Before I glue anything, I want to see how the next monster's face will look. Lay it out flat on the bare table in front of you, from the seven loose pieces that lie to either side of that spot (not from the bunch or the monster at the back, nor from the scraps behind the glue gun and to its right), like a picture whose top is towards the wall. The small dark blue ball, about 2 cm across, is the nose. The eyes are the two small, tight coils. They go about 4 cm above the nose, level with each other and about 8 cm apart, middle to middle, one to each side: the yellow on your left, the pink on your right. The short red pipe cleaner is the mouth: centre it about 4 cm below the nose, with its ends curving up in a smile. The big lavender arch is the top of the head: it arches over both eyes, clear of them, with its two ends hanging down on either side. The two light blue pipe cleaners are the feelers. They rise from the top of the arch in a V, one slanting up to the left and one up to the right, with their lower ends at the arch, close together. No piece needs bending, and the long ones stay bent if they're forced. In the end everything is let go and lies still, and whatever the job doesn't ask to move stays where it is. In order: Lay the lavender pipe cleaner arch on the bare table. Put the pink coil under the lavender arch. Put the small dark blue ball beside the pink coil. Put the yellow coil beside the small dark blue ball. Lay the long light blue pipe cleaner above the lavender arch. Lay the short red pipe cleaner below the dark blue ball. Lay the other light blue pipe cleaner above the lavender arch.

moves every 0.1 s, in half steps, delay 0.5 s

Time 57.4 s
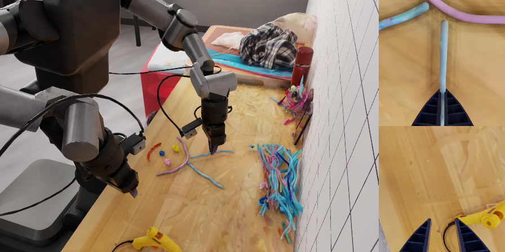C537 R462671398519594528582500442029e396566370 L522707478500600500466500594003e492612531

hold
L499498498500500500514
L499498498500500500511
L499488498500500500508
L500476500
L501450506499494503500
L502430511499488505500
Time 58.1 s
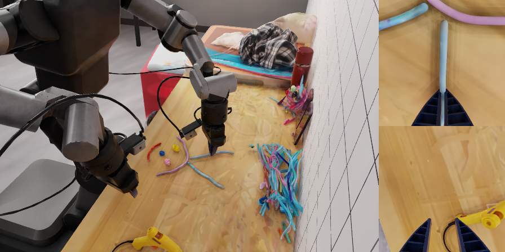C537 R462671398519594528582500442029e396566370 L522708478500600500466500594004e492612531

L495412528493468511500
L489406545489450518500e527450591
L488416560486442520500e519450609
L488424560485442518500
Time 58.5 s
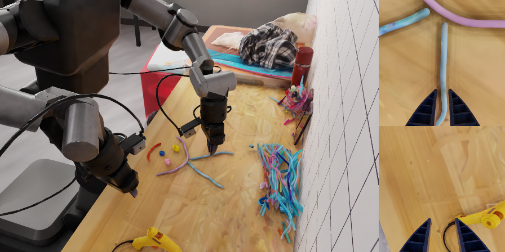C537 R462671398519594528582500442029e396566370 L521705478499600500466500594013e493611533

L484434560480442518500
L483438558479442516500
L484444560477440513500
L484446560476440511500e448456625
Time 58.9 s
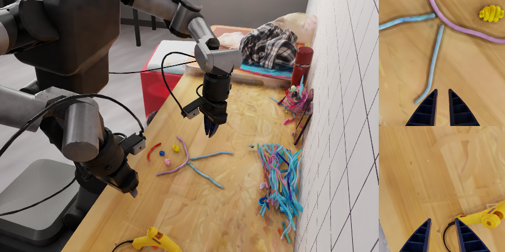C537 R462671398519594528582500442029e396566370 L518688484490599493442500581013e497604546

L481448564475440510500e434446621
L483448563475442505500
L483460554481452504500
L485470546485462502500
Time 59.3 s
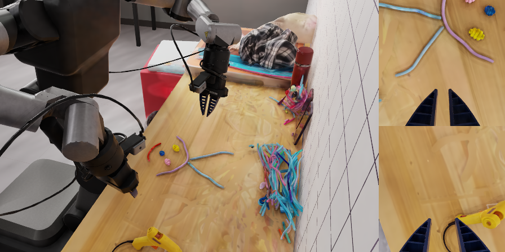C537 R462671398519594528582500442029e396566370 L515674495485595473413500549013e494597570

L489480529489474502500
L492490523496484500500
L496494509497492499500
L499498505
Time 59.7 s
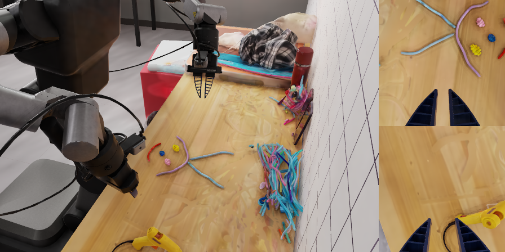C537 R462671398519594528582500442029e396566370 L512663505496588452400501509013e481587592

hold
hold
hold
hold
